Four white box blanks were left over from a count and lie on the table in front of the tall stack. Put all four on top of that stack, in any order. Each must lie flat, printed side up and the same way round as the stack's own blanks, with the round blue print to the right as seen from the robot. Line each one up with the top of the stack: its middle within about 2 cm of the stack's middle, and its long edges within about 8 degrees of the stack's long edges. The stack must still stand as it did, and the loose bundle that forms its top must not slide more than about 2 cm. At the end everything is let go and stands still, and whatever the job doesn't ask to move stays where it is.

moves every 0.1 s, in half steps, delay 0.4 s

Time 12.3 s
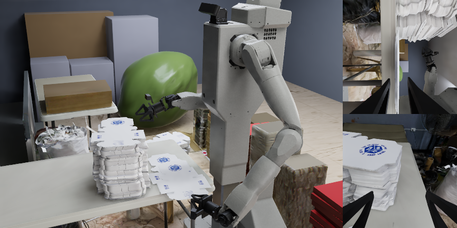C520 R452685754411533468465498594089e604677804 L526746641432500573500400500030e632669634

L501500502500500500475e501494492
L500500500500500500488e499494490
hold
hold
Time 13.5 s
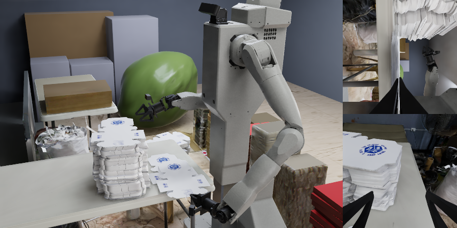C520 R452685754411533468465498594089e604677804 L524743644433501574500400501002e634666631

L505488496
hold
L501498504
L501498504
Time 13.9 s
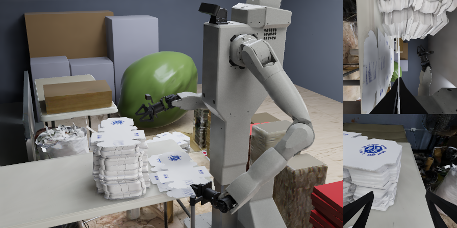C520 R452685754411533468465498594089e604677804 L525730644433501575499400501002e641659625

L501498504
hold
hold
hold
hold
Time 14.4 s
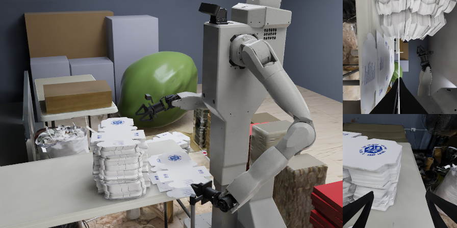C520 R452685754411533468465498594089e604677804 L525729643433502574499400502002e642658624

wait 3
L500490500
L500480500
L503454500
L503432495e527446455
L505404493e532424437
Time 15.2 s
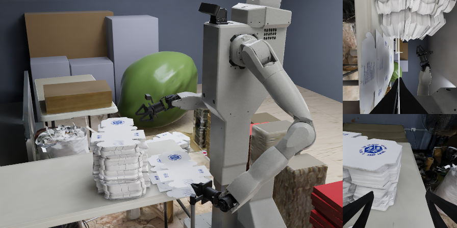C520 R452685754411533468465498594089e604677804 L525728643433501574500400501002e643658624

L506392489
L505382493
L510390502
L512396505e518398436
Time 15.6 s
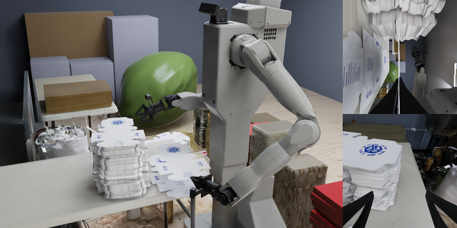C520 R452685754411533468465498594089e604677804 L525718645432499573500400498002e647653621

L511396506e509386428
L494390502496504495498e493388429
L479378503e485394434
L453394510496506498498
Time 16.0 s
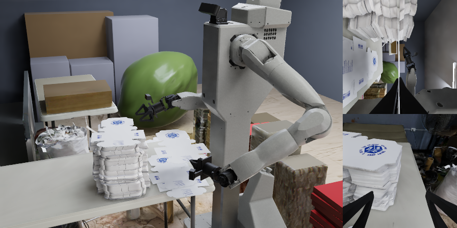C520 R452685754411533468465498594089e604677804 L524694643432498573502400499002e652637610

L435420514496506498498
L409448511
L388456505497504503498
L364474505496504501498e413610515
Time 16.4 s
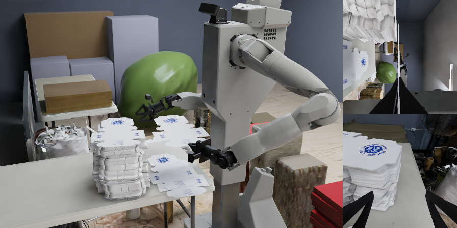C520 R452685754411533468465498594089e604677804 L522675643432499573500400499002e652620600

L337482505496504501498e384636525
L307486507496506501498e352652531
L281490511494508502498e320660538
L257492517494508502498e289664541
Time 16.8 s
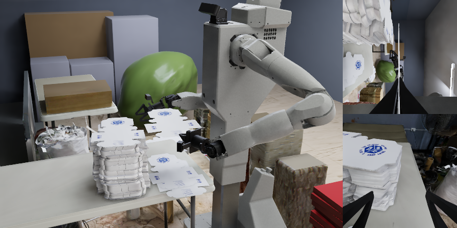C520 R452685754411533468465498594089e604677804 L510665646434502575499400501002e645621596

L232494522494510502498e259662546
L216494528494512502498e235654549
L200494534494512502498e212642550
L196492538494514502498e201626550
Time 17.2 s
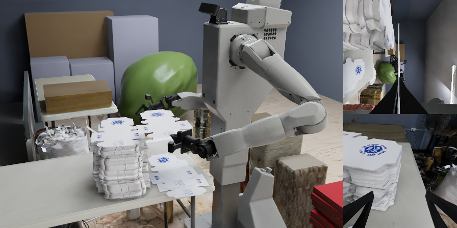C520 R452685754411533468465498594089e604677804 L501665645434503575498400502002e640629598

L191490542491514502498e192608552
L199488545491516502498e194588548
L206486547491516502498e197570545
L223482548491516502498e213550539
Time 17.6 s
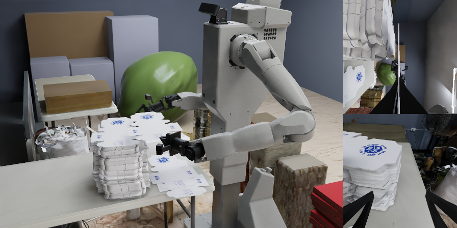C520 R452685754411533468465498594089e604677804 L487668643433503574498400502002e629640601

L242480548491516502498e230534535
L269476546491514502498e254518526
L297474542491512502498e283504520
L329472536491512502498e316496515
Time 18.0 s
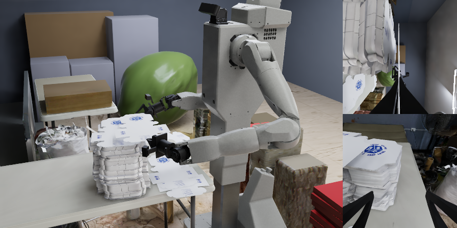C520 R452685754411533468465498594089e604677804 L474670643433503575498400502002e617648603

L362472528491510502498e352492513
L394474521494508502498e386490509
L426476512494504502498e422490505
L459480504e459492502
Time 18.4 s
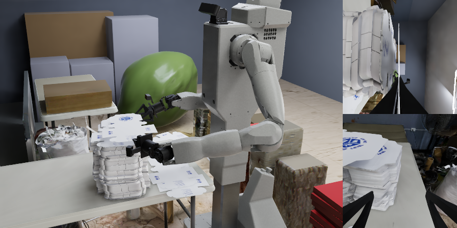C520 R452685754411533468465498594089e604677804 L456671646436504576498400503002e598652606

L486490496
L501504492
L502506490
L502506490
